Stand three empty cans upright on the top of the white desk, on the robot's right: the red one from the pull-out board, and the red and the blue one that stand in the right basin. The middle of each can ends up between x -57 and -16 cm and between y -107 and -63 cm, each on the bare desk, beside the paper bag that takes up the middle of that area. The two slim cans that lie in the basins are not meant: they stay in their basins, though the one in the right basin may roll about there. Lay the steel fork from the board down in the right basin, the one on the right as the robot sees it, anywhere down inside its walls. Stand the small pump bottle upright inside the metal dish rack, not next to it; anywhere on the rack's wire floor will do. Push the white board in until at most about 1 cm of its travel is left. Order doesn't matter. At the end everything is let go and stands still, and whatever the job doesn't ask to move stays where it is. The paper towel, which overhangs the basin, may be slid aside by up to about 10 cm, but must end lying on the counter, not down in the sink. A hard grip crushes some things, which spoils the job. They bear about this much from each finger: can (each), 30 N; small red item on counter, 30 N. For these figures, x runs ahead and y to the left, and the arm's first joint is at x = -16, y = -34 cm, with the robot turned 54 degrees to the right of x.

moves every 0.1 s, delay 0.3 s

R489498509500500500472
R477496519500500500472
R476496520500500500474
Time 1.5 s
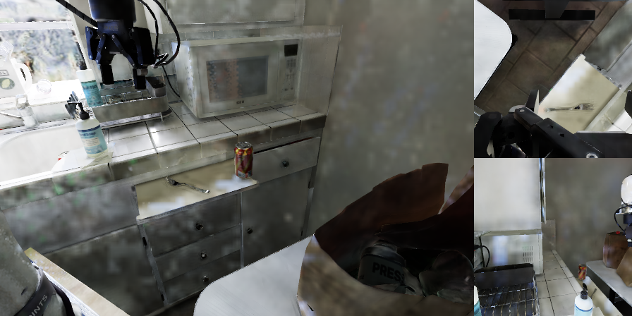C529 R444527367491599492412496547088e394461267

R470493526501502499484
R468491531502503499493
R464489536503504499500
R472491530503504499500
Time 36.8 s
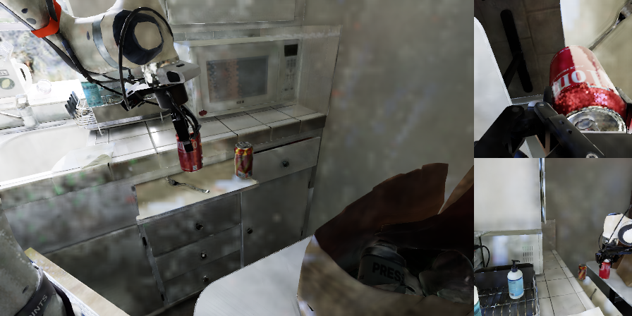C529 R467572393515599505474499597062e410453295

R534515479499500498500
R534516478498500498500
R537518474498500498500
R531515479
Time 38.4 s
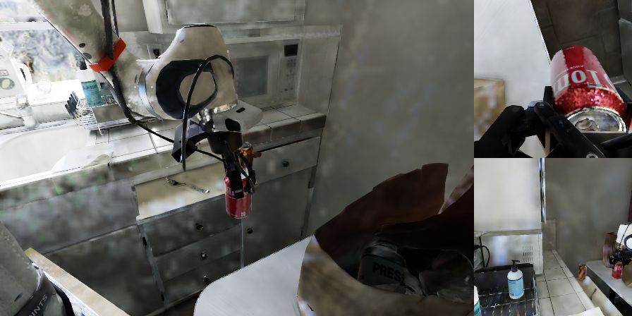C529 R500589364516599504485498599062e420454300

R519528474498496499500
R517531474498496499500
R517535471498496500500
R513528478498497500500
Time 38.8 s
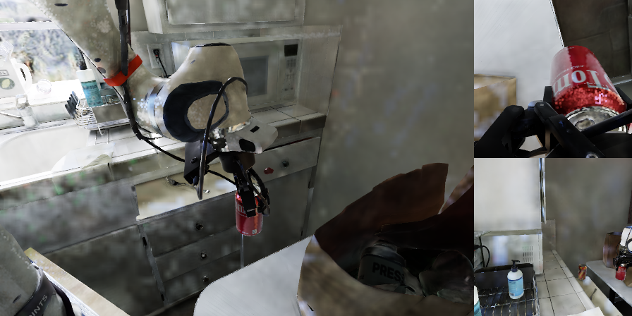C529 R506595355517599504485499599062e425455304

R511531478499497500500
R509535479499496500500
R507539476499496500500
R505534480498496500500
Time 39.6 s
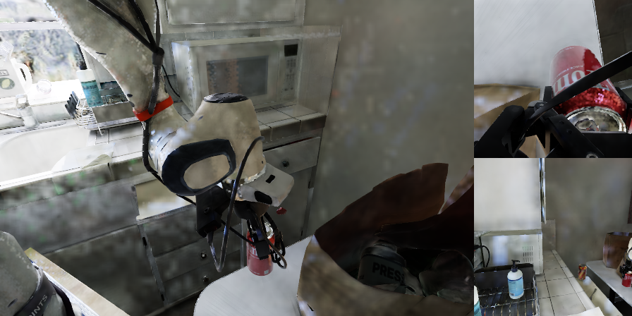C529 R511612340517599504485499599062e438459313

R504518499499497500500
R504516502499496499500
R505516504499496499500
R505516504499496500500
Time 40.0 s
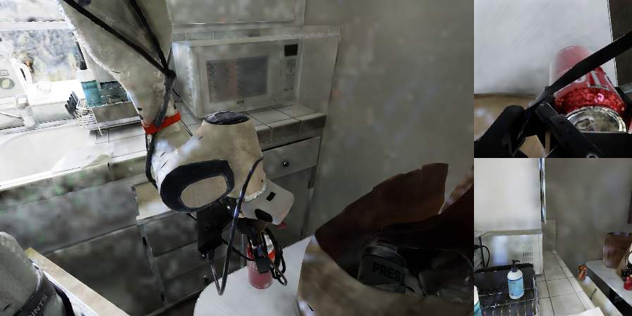C529 R511618337517599503485499599062e444462316

R505516503499497500500
R506515503499497500500
R506515503499497500500
R506512503499496500500
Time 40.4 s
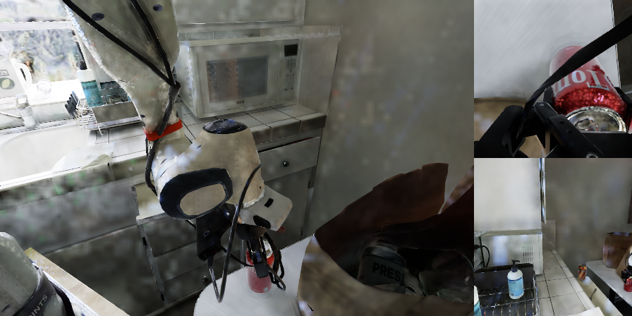C529 R511622337517598503484500599062e447464318

R506510504500496500500
R506507504500496500500
R505505503500497500500
R505504503499497500500
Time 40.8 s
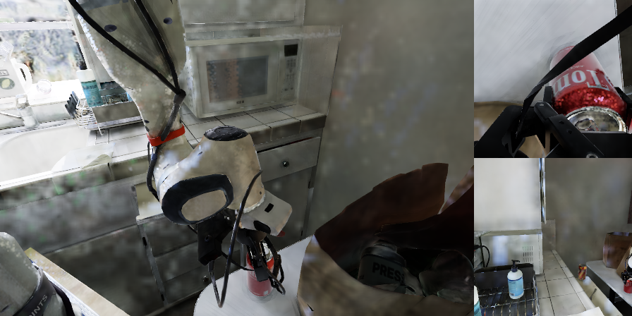C529 R511624337517599503484500599062e449466319

R505504504499497500500
R504504504499497500500
R502504503
R500503502
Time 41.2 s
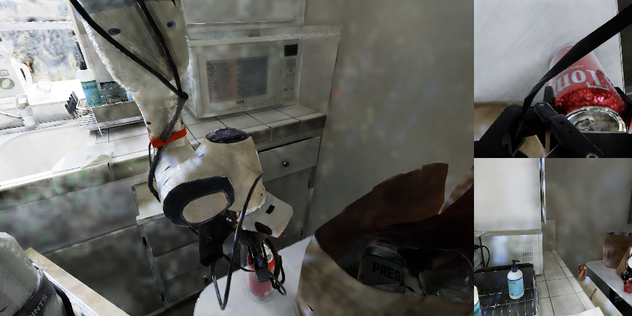C529 R512625337517598503484500599062e450466319

hold
hold
hold
hold
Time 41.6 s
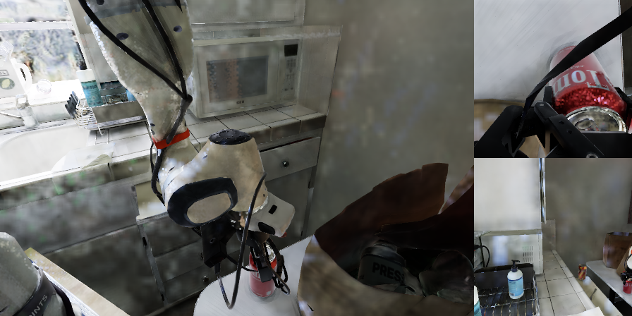C529 R513626338517599503481500598062e451467320

R500498499
R500498499
R500498498
R500498498
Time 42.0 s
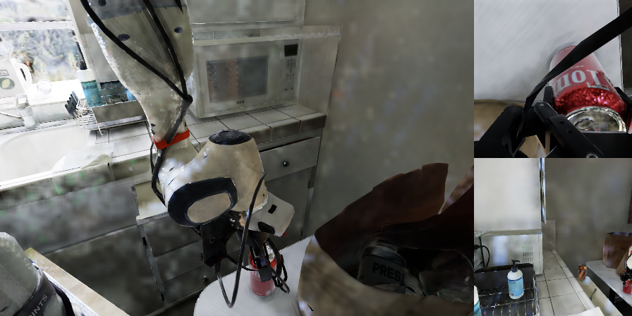C529 R512626338517599503481500598062e451468321

R500498498
R500498499
hold
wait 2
R499498500500500500525
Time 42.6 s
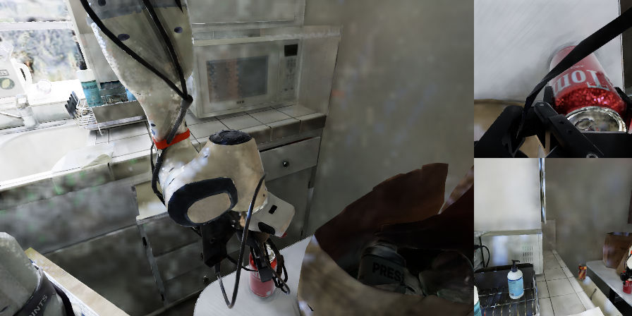C529 R513626338517599503481500598062e451468321

R499498500500500500525
R499499500500500500523
R499499500500500500515
R498500499500500500506
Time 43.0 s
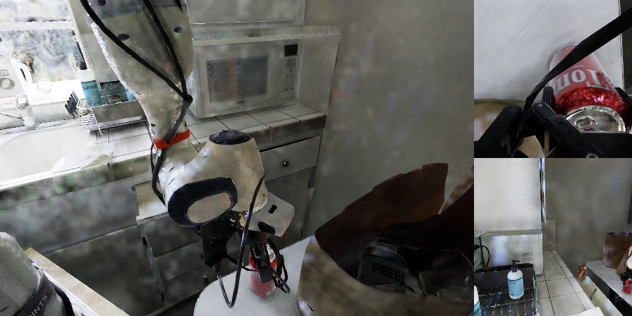C529 R513626338517599503481501598069e451468321

R498500499
R498500499
R498500499
hold
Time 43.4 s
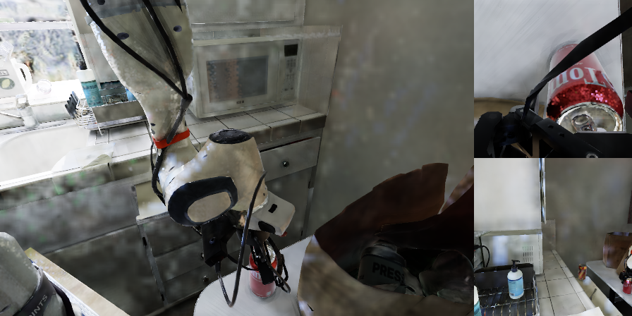C529 R513626338517598503481501598087e451467321

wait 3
R499485500
R498471500
R496459502500499501500
R493452504500498502500
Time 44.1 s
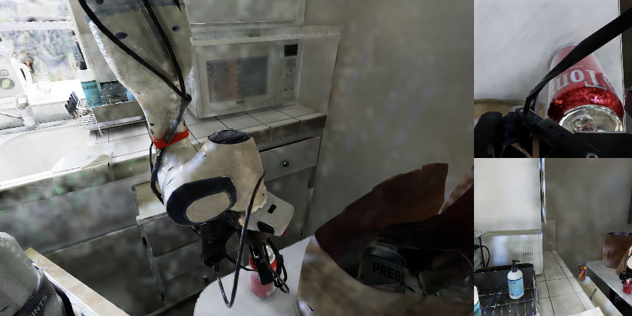C529 R512626338517599503481501598087e451467321

R491442515500496504500
R491436524500495504500
R491434536499494505500
R493434544499493504500
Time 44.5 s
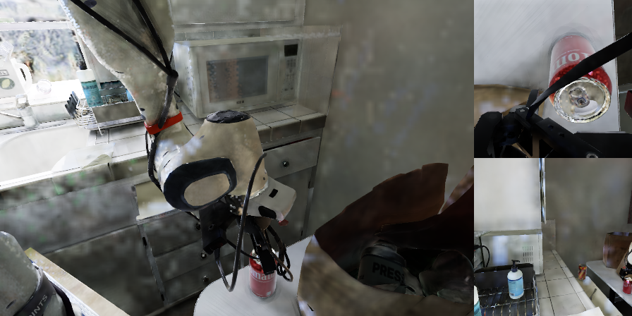C529 R513616339518598502480501598087e441462316

R497439550498493504500
R499444554497493503500
R500451559496493503500
R501456563496494503500
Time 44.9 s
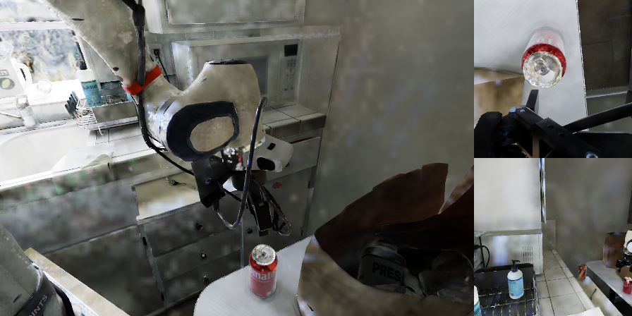C529 R510597350513599505472499596087e428455305

R502466559496495504500
R503474554496496504500
R504481549496497503500
R507490536496498503500
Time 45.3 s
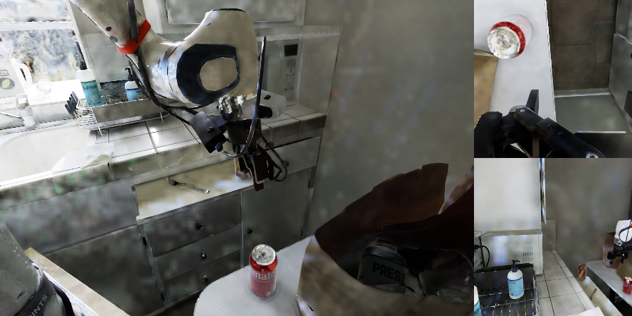C529 R507582368510599505463499593087e423454302

R507494537496498503500
R507495540496498503500
R506493547496497503500
R506495540496498503500
